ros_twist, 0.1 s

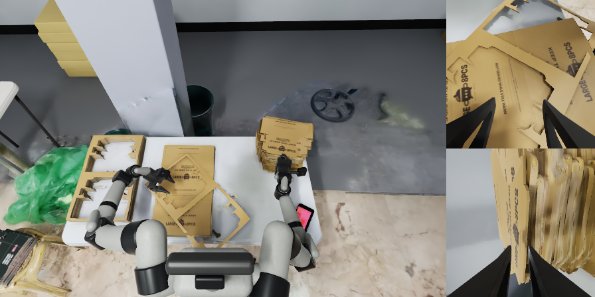R 569 -328 142, 92 -19 -34, -34 7 -94, 19. L 417 230 133, -23 -68 -70, -95 30 3, 55. Camera -81 -35 1260, 53 1 -85, -1 -100 -1

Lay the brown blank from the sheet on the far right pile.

right_twist: {linear: {x: -0.057, y: 0.022, z: 0.022}, angular: {x: -0.05, y: -0.38, z: 0.21}}
right_gripper: {position: 0.040}
left_twist: {linear: {x: -0.031, y: 0.015, z: -0.011}, angular: {x: 0.26, y: -0.18, z: -0.29}}
left_gripper: {position: 0.056}
